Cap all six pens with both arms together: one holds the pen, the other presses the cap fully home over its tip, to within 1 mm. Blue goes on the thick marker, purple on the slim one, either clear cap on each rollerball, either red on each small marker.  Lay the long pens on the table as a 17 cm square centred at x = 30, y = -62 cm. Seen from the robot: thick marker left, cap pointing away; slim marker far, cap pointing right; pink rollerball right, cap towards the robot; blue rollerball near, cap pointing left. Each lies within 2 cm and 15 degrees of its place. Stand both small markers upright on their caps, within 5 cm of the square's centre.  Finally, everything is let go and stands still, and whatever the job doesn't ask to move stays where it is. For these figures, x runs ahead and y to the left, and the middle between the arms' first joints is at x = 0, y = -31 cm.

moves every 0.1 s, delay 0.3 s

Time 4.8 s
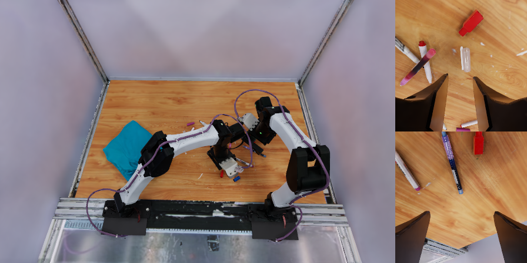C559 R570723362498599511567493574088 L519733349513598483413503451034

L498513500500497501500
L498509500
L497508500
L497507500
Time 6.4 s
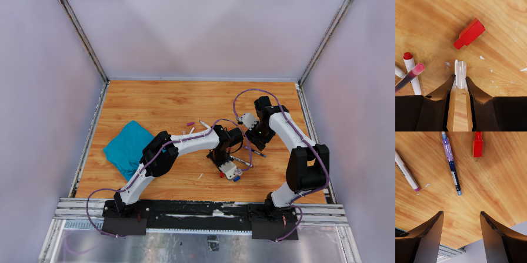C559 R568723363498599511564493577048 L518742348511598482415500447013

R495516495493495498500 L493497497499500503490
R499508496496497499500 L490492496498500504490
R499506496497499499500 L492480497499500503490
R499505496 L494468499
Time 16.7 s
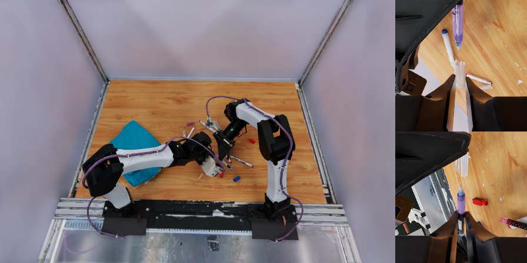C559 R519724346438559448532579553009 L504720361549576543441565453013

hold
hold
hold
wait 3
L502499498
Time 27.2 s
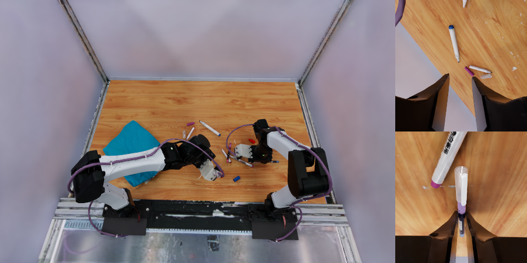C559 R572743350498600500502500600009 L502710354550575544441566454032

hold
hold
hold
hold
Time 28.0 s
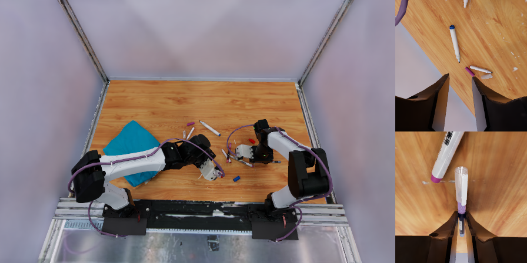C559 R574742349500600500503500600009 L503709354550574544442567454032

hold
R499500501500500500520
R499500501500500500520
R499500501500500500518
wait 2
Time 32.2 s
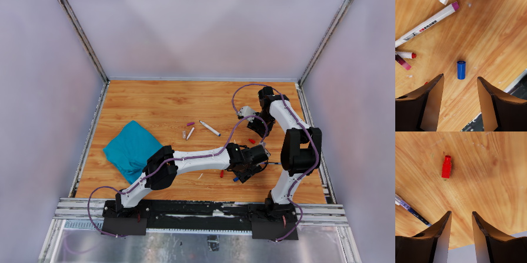C559 R572727379491599510544495590027 L543729332535591523554500416046

L498499501
hold
hold
L500498501
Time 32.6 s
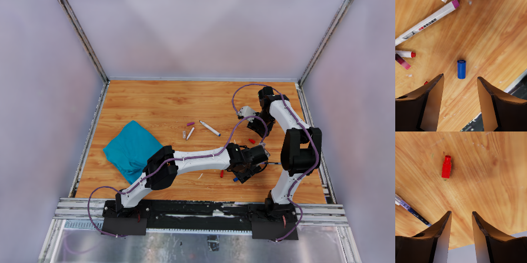C559 R572727379491599510544495590027 L543730332534591523554501416046

L500498501
L500498501
L500498501
hold
R500498500 L504501502501500498488
R500495502501500500500 L507503502501500496488
R500495502 L507512502501500497492
R500497500 L507518502501500497500
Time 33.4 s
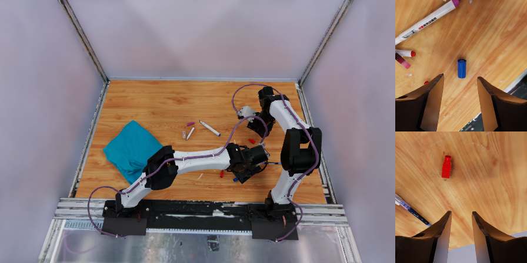C559 R572727379491599510544495590027 L543730332534592522554501416045

R501498498 L508520502501500497500
R501499497 L507522502
R501499498 L507520502
R501499497 L507518502500500498500
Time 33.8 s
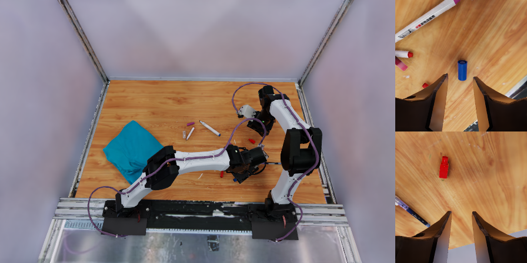C559 R572726380491599511544494590027 L542733331533592522554501416035

R501499498 L508512502
R501499498 L508509503
R500499498 L507506502
L507504502
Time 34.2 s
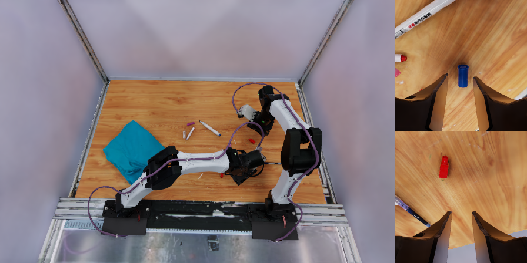C559 R572726380491599511544494590027 L541739331532592522554501416035

L506504501
L505504501
L505504502
L504504502
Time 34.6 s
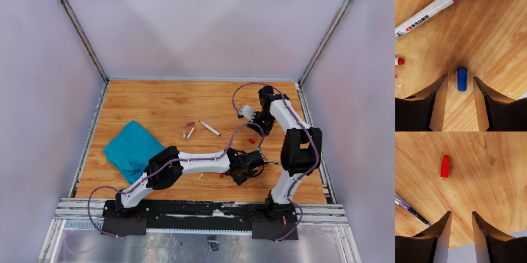C559 R572726379491599510544494590027 L542740331533592522554501416035

L503503501
L502502500
hold
hold
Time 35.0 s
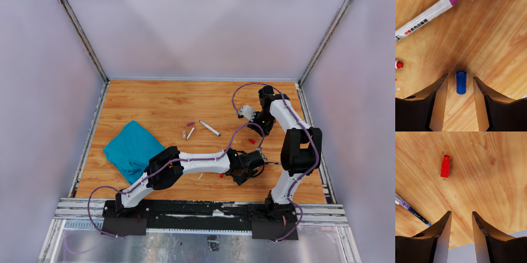C559 R572726379491599510544495590027 L543740331534591522554500416035

hold
hold
L499500500500500500465
L499500500500500500465
L500500500500500500478
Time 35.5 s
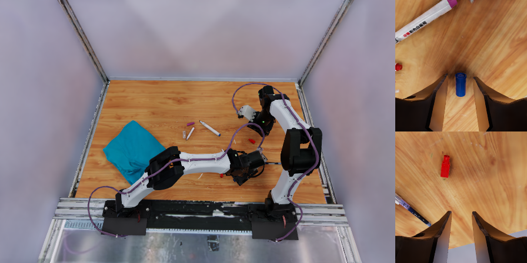C559 R572726379491599510544495590027 L543741331535591522554500416035

L500500500500500500487
L500499500500500500487
L499499500500500500487
hold
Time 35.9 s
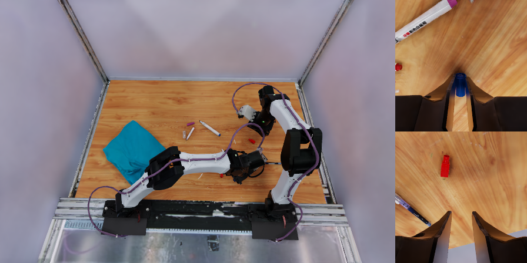C559 R572725379491599511544494590027 L543741331535591522554500416014

hold
L498500499500500501490
L497501499
L494497498500500503490
L491494498499500504490
L492481498499500504490
L494468499499500503490
R501501498500501500500 L500456502500497498490
R501501497499502500500 L509447506501494492490
R495498497498505500520 L500448516500484487490
R490496498496507500520 L490445524499476483490
R474489506496510501514 L470442540498464478490
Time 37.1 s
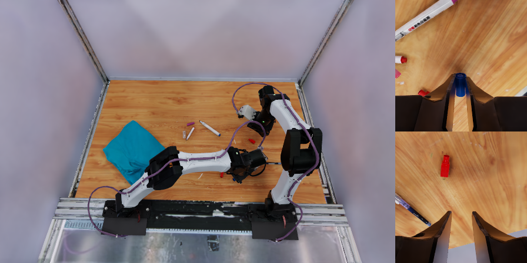C559 R572725379491599511544494590027 L542737331532592522554501416014

R460482517498511501500 L457441555498455474490
R441482528499511502500 L450445565499449470490
R432487529497513502500 L451449569500447468490
R427495527496514503500 L453457569501447466490
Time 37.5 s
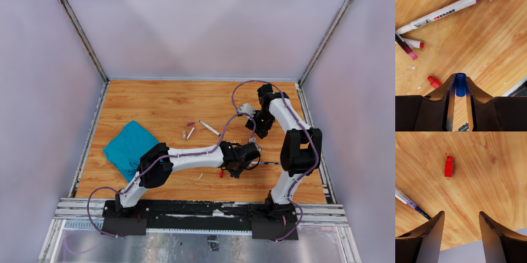C559 R569722380491599511548495587047 L536729336535590525569493428014

R426502524496515503500 L454463569502448465490
R426512519495515503500 L452471569503449464490
R424520517495515503500 L450475570505449463490
R426529514496513503500 L447482567506452466490
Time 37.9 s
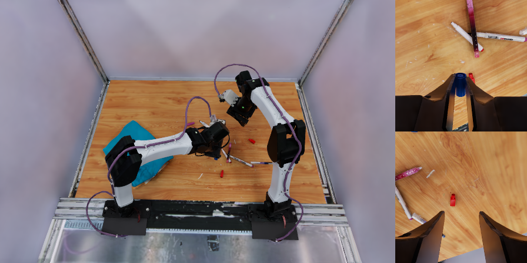C559 R547715392487598515554494584047 L516721355538583541592473470014

R429535512497511503500 L446487564507454468490
R446537506497509502500 L456489550508462474490
R460535505498507501500 L466490538508468479490
R480529502498506500500 L487484521508480485490
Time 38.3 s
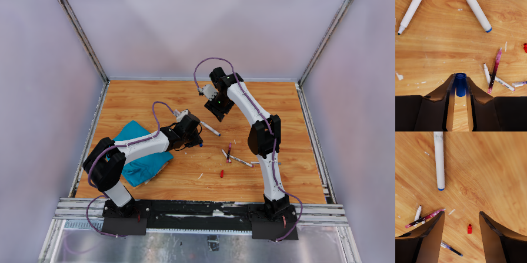C559 R522719398484597515561498579047 L496723372533575557585450516014

R490522505499505500500 L502479510508487488490
R495515508501504500500 L509475505508493491490
R496514507 L510476501508495493490
R497514506 L508479501507496495490
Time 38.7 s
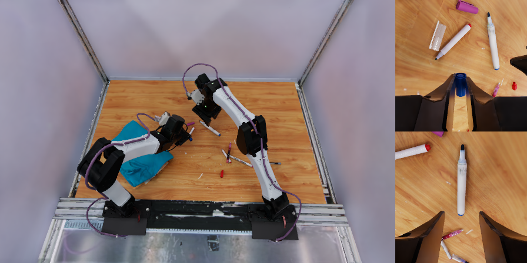C559 R511727398484598512564501576047 L484728380525571566570440538014

R497514506 L504481503506496496490
R497514505 L502482506506496497490
R498514505 L501481507506496497490
R498514504 L501482507506497497490
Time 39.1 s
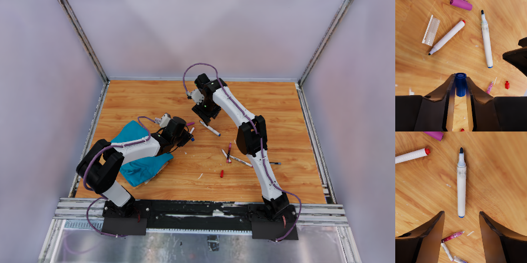C559 R510727398483598513566501575047 L487727379526569568567436538014

R498511503 L501482506506497497490
R499506501 L502483505505498497490
L502488504503498498490
L501495502
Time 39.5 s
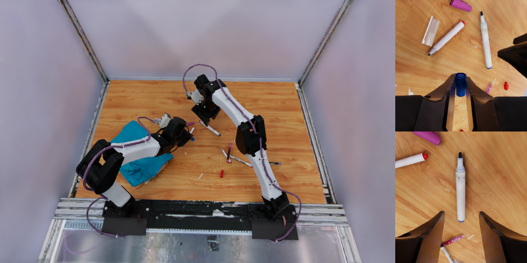C559 R510729399483598513567501575047 L486726379526568569566436539014

hold
R500499498
R500498498
R500498499
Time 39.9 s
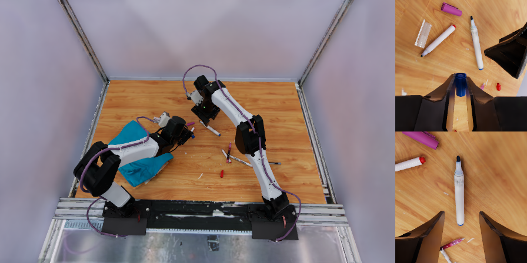C559 R509731400484598514567501574047 L487722380526565572564433538014

R501498499
R501498500
R501498500
R500497500
R500496500
R500497500
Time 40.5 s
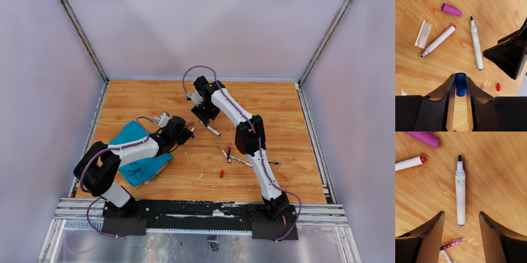C559 R509731399484598513567501574047 L487722380526564572564433538014

R500497500 L500502499
R500497500 L500503499
R500497500 L500503499
R498500504502500501488 L500503499
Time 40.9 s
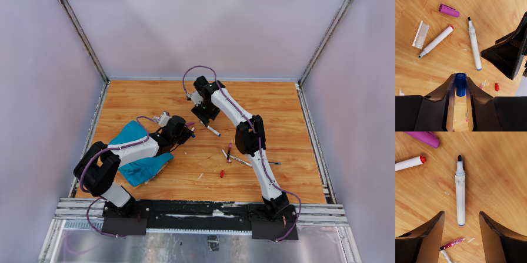C559 R509731399484598513567501574047 L487721381526564572563432537014

R496502507503500502488 L500502499
R497511506502500502492 L500502499
R497520504 L500502499
R499525502501500500500 L500502499
R499522502501500500500
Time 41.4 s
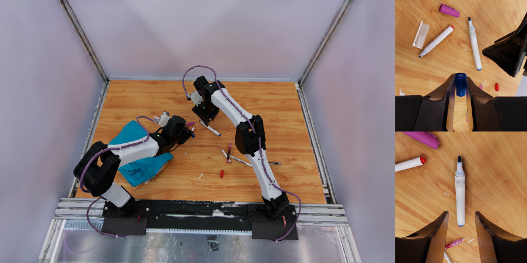C559 R509732400484598514567501574036 L487721381526564572563432537014

R497513506503500501500 L500502500
R497509506503500502500
R498507504
R498506503
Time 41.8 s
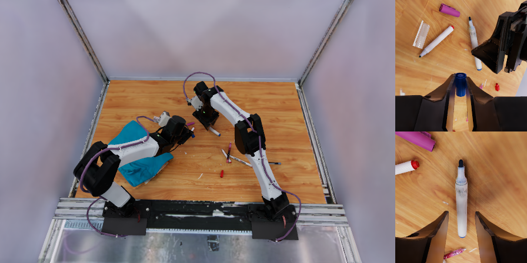C559 R510740398485598511567502574036 L487721380526564572564432538014

R498501504
R498499504
R498499504
R498499504
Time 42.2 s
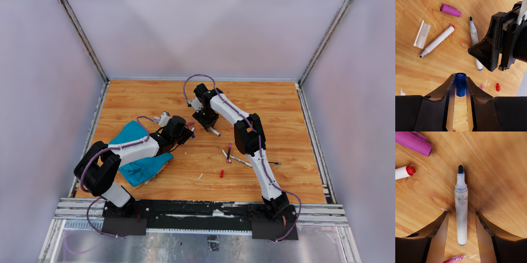C559 R510743398485598511567502574036 L487722380526565572564433538014

R498499505
R498499505
R498499504
R498499503
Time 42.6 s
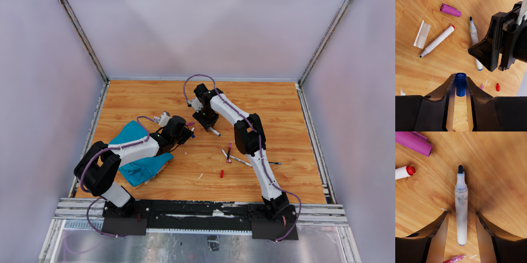C559 R510743398485598511567502574036 L487722380526565572564433538014

R499499502
R499499502
hold
R502499498
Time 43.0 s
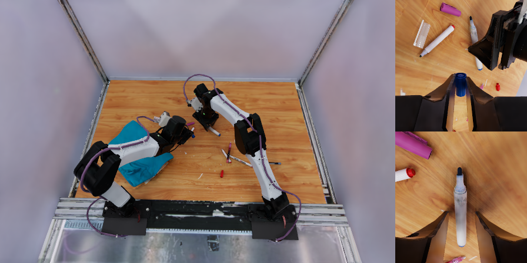C559 R510743399484598513567501574036 L487722380526565572564433538014

R502499498
R502499498
R502499498
R502499498
R501499498
R502499498
R501499498
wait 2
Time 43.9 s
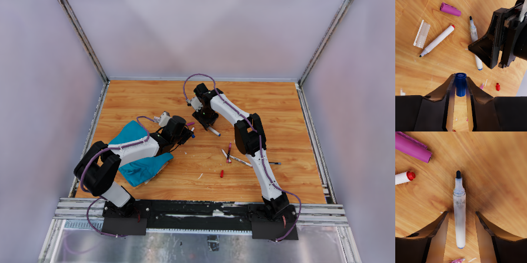C559 R509743400484598514567501574036 L487722380526565572564433538014

hold
hold
R500499501500500500464
R500499501500500500464
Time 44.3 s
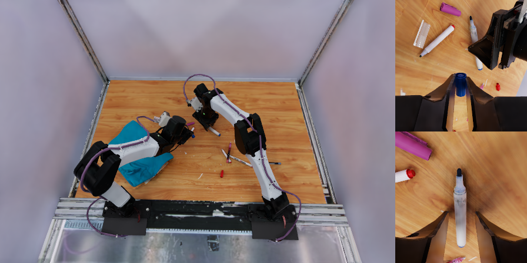C559 R509743399484598513567501574036 L487722380526565572564433538014

R499499501500500500478
R499499502500500500487
R499499502500500500487
R499500502501500500487
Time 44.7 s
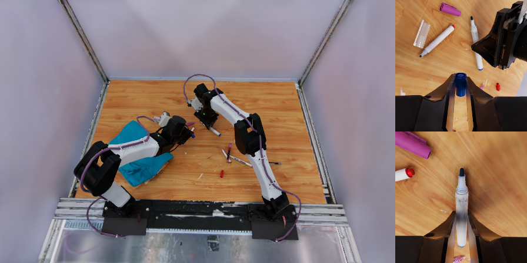C559 R510743399485598513567501574014 L487722380526565572564433538014

R499503501
R500505500
R501505498499500500490
R502505497498500499490
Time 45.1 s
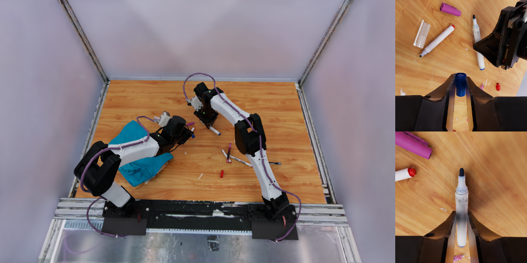C559 R509741400484598514567500574014 L487722380526565572564433538014

R503501494497500498490
R505496491496500497490
R504484492496500498490
R501472495
R492465498498500505490
R486467497498501509490
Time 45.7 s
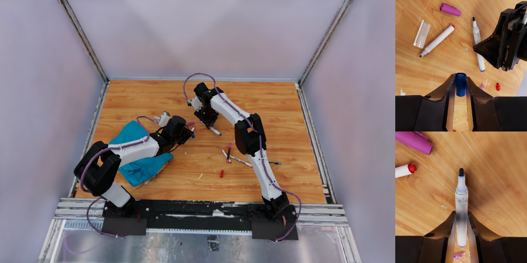C559 R510741399485598512567501574014 L487722380526565572564433538014

R483477479490502517490
R481482463483503523490
R482478443476505533490
R481466434475507541490
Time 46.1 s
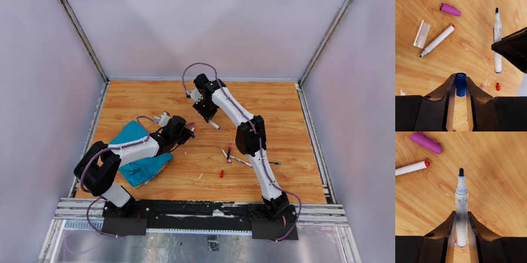C559 R507728400479597516567502574014 L487722380526565572564433538014

R485468429475510546490
R485474429475511547490
R486492432475510542490
R488504437475508536490
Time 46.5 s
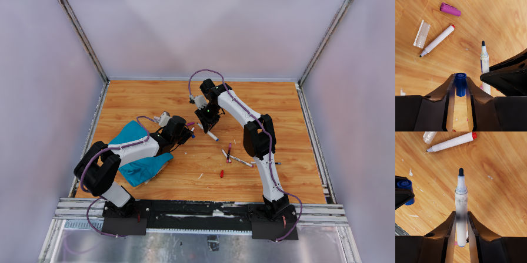C559 R505726381458591494566535566014 L487722380526565572564433538014

R486505459481505527490
R485501478487504521490
R482492500495502516490
R483490508498501512490
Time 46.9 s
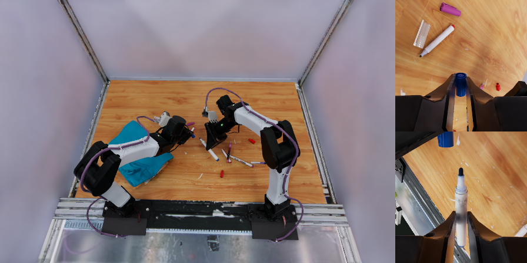C559 R506726358431569480557570543014 L487722380526565572564433538014

R487492507498500509490
R490494506498500507490
R492497504498499506490
R493500502498499505490
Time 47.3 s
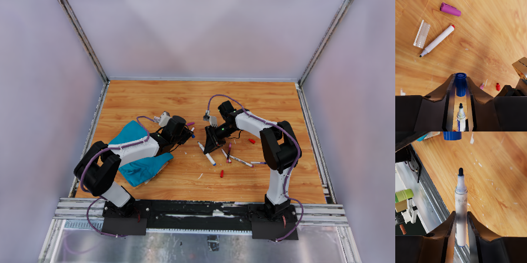C559 R503726356423560478551578537014 L487722380526565572564433538014

R494500501497499505490
R494500500497499505490
R495500501497499505490
R495500500498499504490
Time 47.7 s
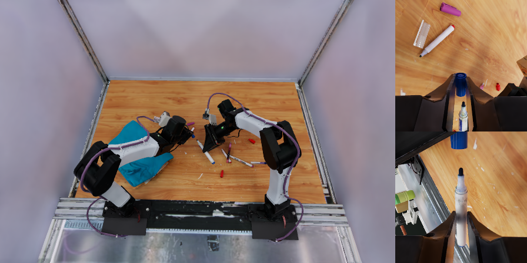C559 R502725357422559479549578538014 L487722380526565572564433538014

R497499501
R498498501
R499498501
hold
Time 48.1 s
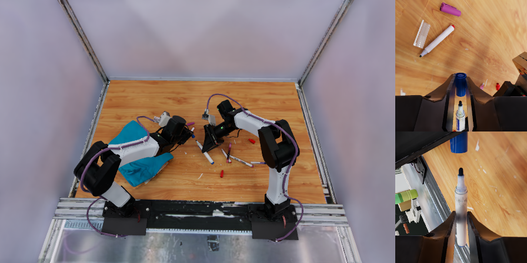C559 R501725357421556477547581536014 L487722380526565572564433538014

hold
hold
hold
L501500497
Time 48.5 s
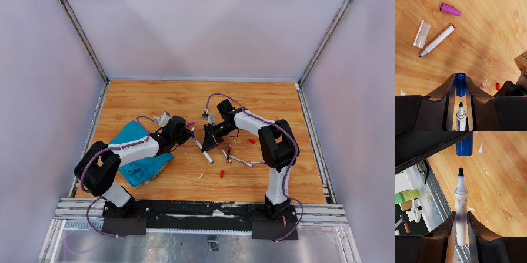C559 R500725357420555477545581537014 L487722380526565572564433538014

L502500495
L503499493
L505499491
L504499492
L500499494
L497499497
L496499498
L496499498
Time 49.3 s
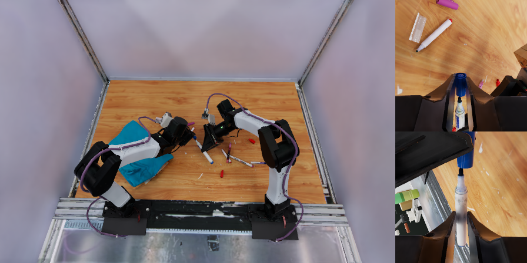C559 R500725357420555477545581537014 L489722379528565571564433536014

L496499498
L497499497
L497499497
L497500497
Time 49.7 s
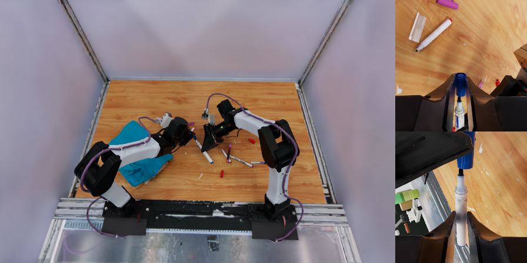C559 R500725357420555477545581537014 L489722379527564571564432537014

L497500497
L498500498
hold
hold
